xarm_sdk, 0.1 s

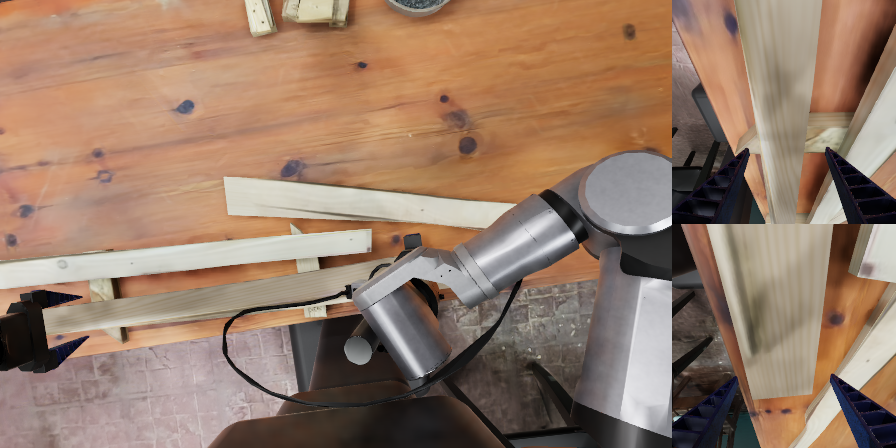R 159 -169 65, 0 -22 -97, 100 0 0, 93. L 169 505 65, 0 -25 -97, 100 0 0, 78. Camera 292 -43 791, -2 3 -100, -15 -99 -3
right.set_servo_cartesian([159.3, -168.6, 65.1, -179.9, 12.9, 89.8])
right.set_gripper_position(766)
left.set_servo_cartesian([168.8, 504.5, 64.6, -180.0, 14.6, 90.1])
left.set_gripper_position(641)

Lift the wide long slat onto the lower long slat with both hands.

right.set_servo_cartesian([167.8, -200.4, 71.2, -179.9, 12.9, 89.0])
right.set_gripper_position(626)
left.set_servo_cartesian([182.6, 476.3, 77.0, -180.0, 14.1, 88.6])
left.set_gripper_position(805)
